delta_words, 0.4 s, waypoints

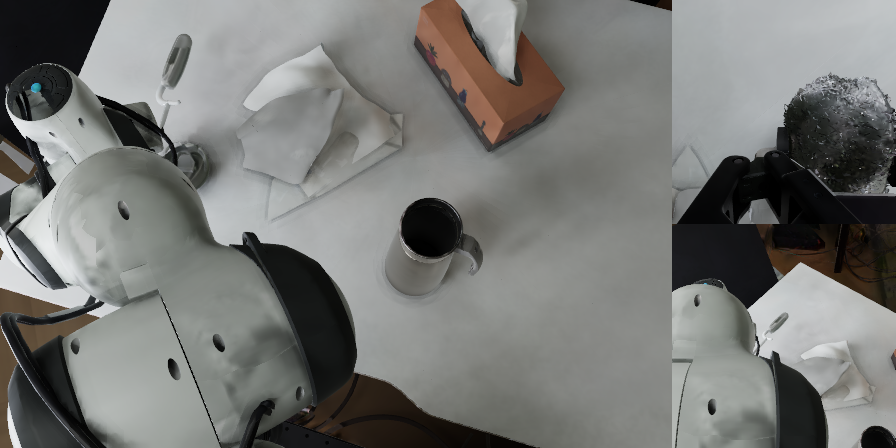R -298 1048 345, 1 100 0, -91 1 41, 60. Camera 1208, 0 96 28, 100 0 0

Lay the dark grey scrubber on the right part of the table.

R right 125 up 107 near 43 cw 1 close 40
